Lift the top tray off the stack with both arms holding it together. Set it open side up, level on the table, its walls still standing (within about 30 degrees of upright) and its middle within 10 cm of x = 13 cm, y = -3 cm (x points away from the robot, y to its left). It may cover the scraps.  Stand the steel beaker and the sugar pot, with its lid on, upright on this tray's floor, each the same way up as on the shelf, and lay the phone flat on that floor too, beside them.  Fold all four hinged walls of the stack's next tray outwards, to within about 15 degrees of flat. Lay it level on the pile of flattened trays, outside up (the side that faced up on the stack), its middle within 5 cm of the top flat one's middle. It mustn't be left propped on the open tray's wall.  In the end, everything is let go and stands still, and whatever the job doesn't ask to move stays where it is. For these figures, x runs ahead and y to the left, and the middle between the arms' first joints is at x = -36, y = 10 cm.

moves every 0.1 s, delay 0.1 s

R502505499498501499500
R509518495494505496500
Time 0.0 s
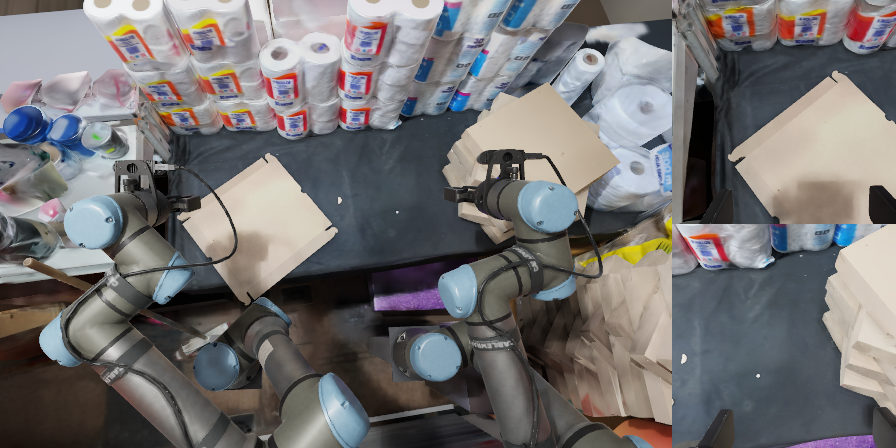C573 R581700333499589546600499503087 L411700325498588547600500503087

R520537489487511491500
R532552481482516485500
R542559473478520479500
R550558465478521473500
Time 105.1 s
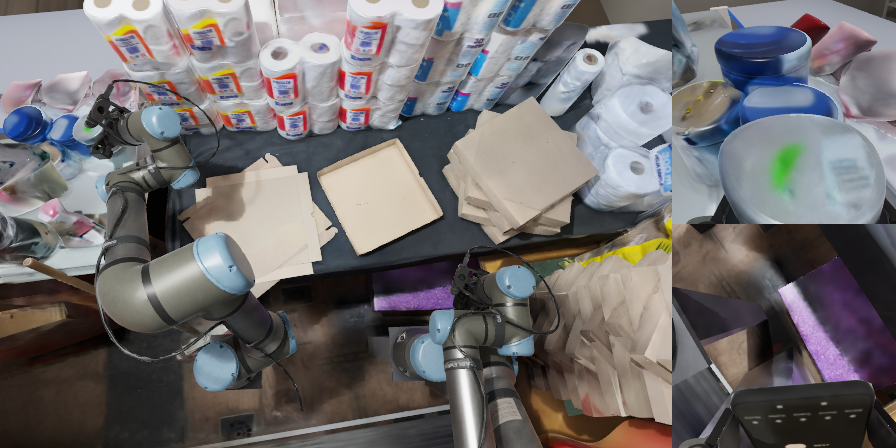C573 R601780278495600500542502591082 L340725380417551520524500597078

R499501498
hold
hold
hold
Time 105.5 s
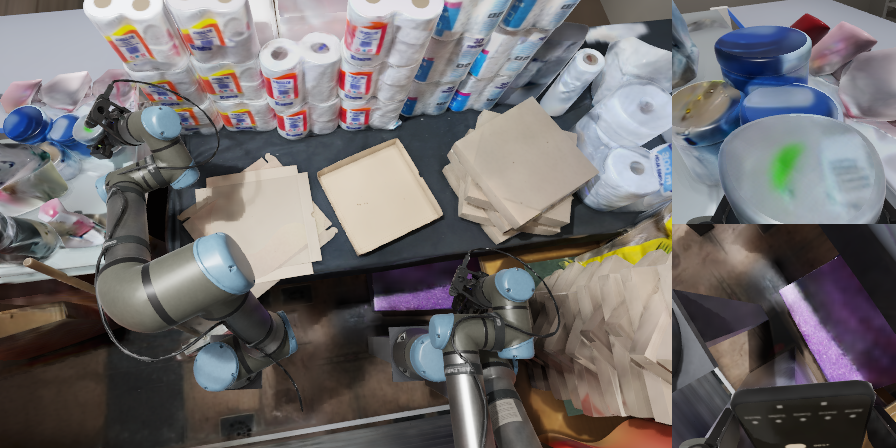C573 R600780277495600500544502590082 L340725380417551520524500597078

hold
R500500503499499500490
R500496513498496497490
R497491529496491494490
R492487546495486490490
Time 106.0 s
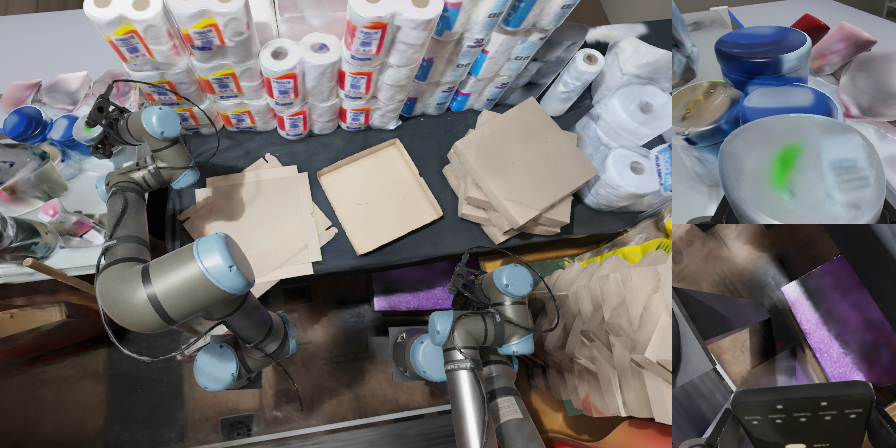C573 R600780279497600498541503591082 L340725380417551520524500597078

R484487560494482487490
R473488573495479484490
R457492583497477482490
R439497587499476481490
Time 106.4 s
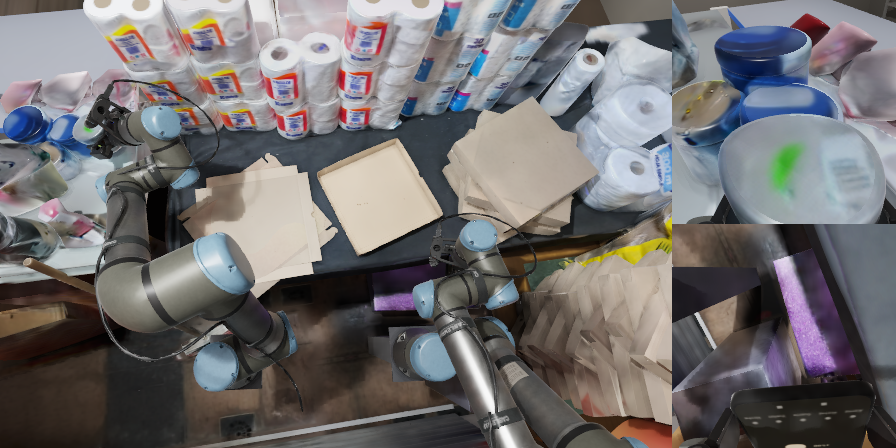C573 R593775301516598492519505598082 L340725380417551520524500597078

R422504584501474480490
R410510576502474481490
R402516564504475482490
R402519549505477485490
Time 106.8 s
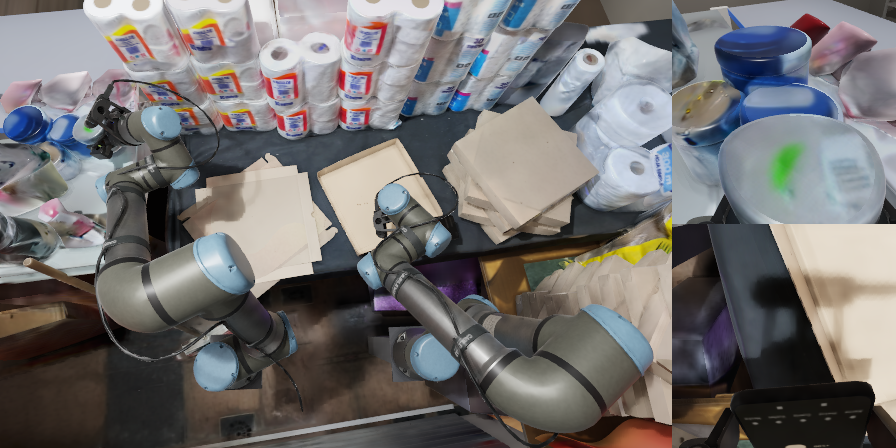C573 R565777331541591502488503599082 L340725380417551520524500597078

R410520534506480488490
R429517521505484492490
R454511511504491495490
R479505505502496498490
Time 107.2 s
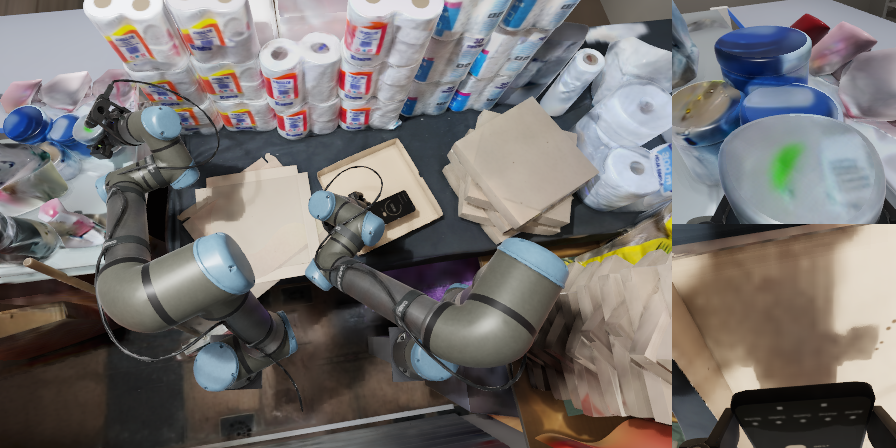C573 R535784342551584519465501594082 L340725380417551520524500597078

R494501502
hold
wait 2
R500506501
R500512501
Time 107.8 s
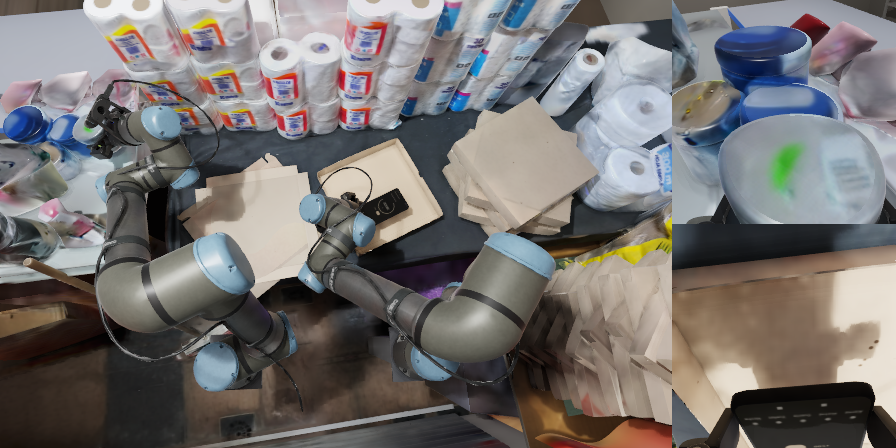C573 R532785343552583521463500593082 L340725380417551520524500597078

R500517500
R500517500
R500517500
R500517500
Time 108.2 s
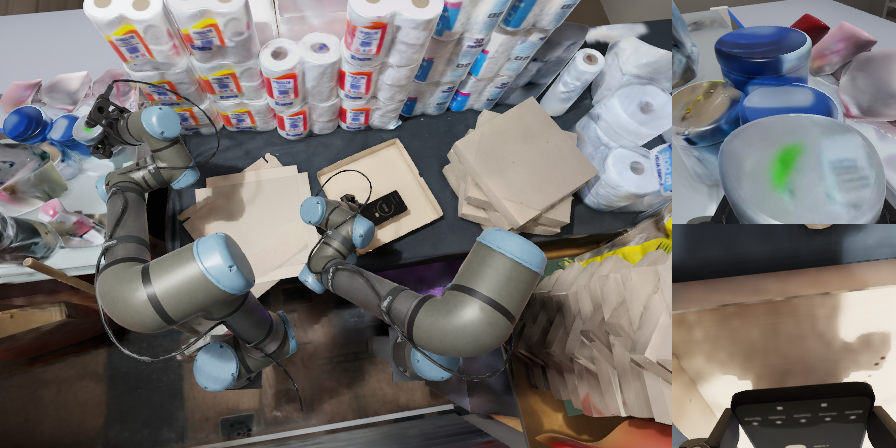C573 R532790343552583521463500593082 L340725380417551520524500597078

R500516500
R500514500
R500513500
R500512500
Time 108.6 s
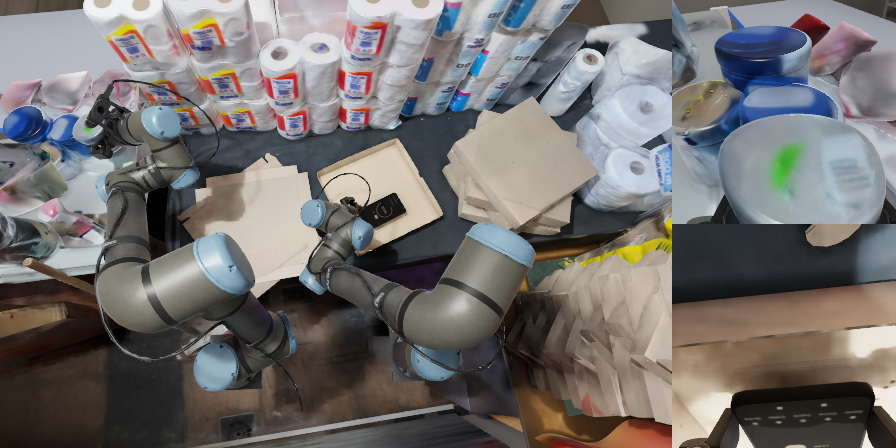C573 R532796343552583521463500593082 L340725380417551520524500597078

R500510500
R500508500
R500507500
R500505500
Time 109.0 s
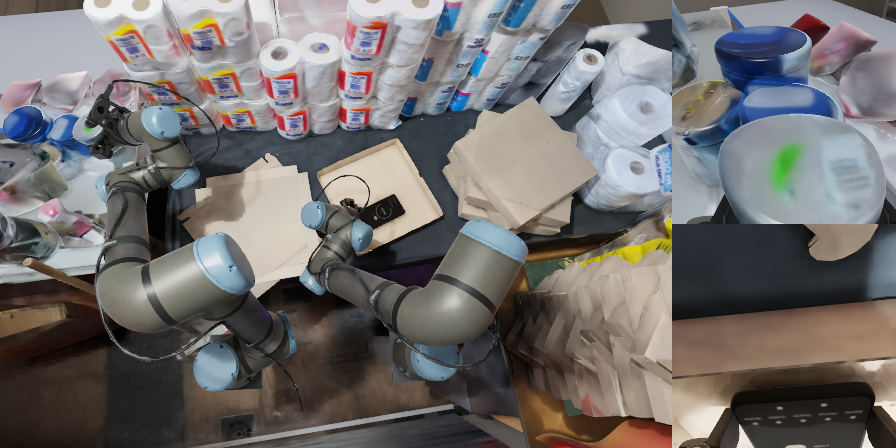C573 R532799343552583521463500593082 L340725380417551520524500597078

R500503500
R500501500500500500514
R500501500500500500506
R500500500500500500506
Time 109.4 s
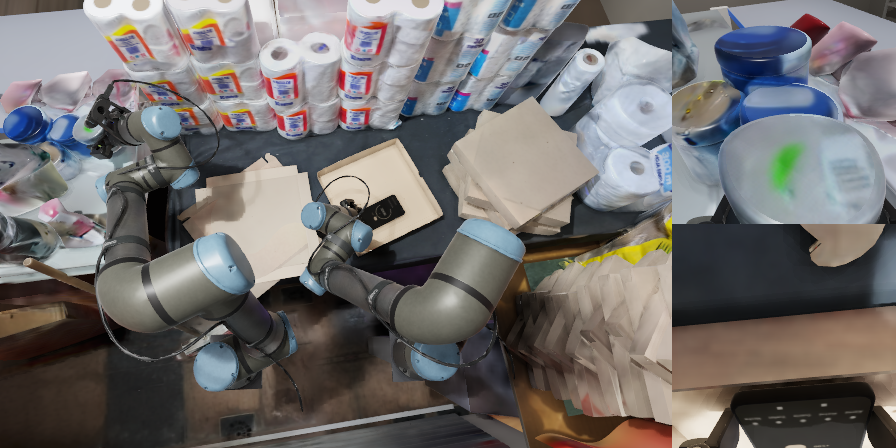C573 R532800343552583521463500593083 L340725380417551520524500597078

hold
R499494500
R499488499
R498487499
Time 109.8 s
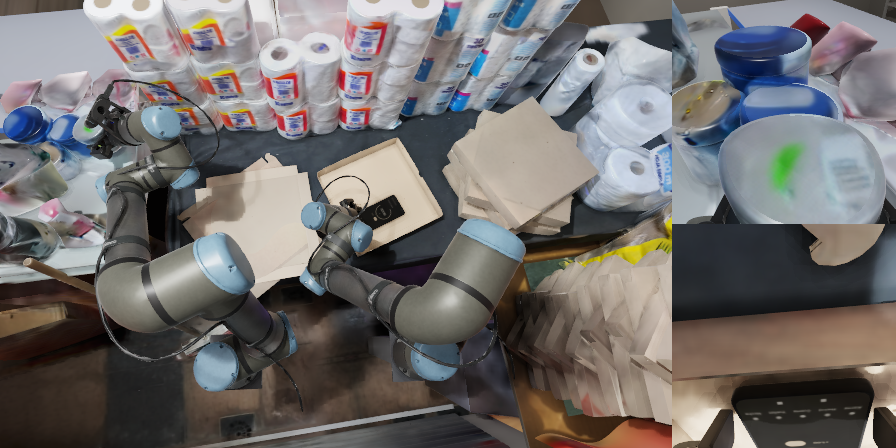C573 R532799343552583521463500593087 L340725380417551520524500597078

R498486499
R497485500
R498484500
R498490500
